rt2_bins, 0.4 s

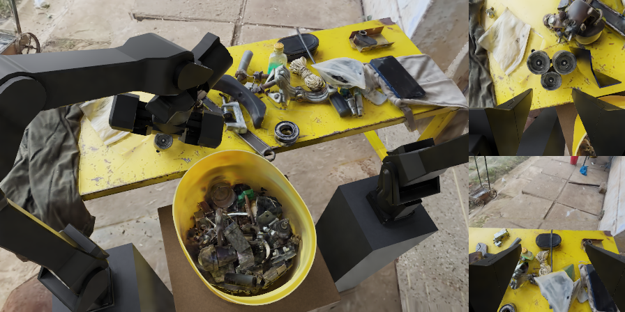R 348 -279 278, 74 0 -67, 2 -100 1, 86. L 229 105 91, 39 17 -90, -29 -91 -30, 52. Camera -171 89 592, 52 -16 -84, -28 -96 1

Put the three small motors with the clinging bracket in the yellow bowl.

0 128 128 128 128 128 128 0 141 134 99 129 127 129 102
